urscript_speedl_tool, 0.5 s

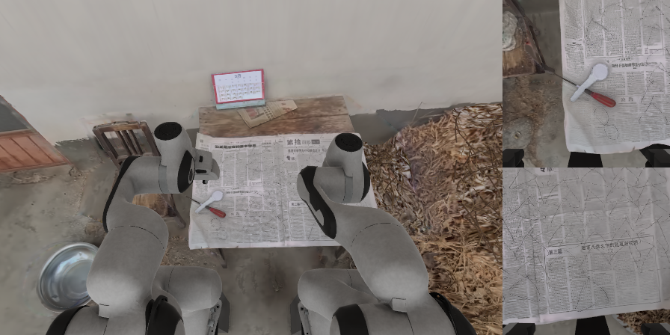R 237 932 466, 1 100 3, 100 -1 -10, 64. L -220 894 481, 1 100 3, 100 -1 -2, 78. Camera 1208, -2 86 51, 100 2 0

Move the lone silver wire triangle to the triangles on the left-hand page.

speedl(in_tool([-0.020, -0.020, 0.145, -0.01, -0.01, 0.18]), a=5) # right
rq_move(90) # right
speedl(in_tool([0.000, 0.000, 0.000, 0.00, 0.00, 0.00]), a=5) # left
rq_move(0) # left
